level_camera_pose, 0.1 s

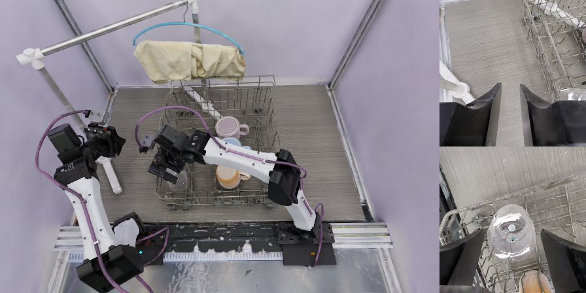R -191 778 365, -60 78 16, 25 -1 97, 86. L -357 682 427, 22 44 87, 97 -1 -24, 28. Camera 953, -2 87 50, 100 2 0
R452694341440578516525499597086 L411671357522544587597499476028

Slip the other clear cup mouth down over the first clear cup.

R454684341440578516525499597086
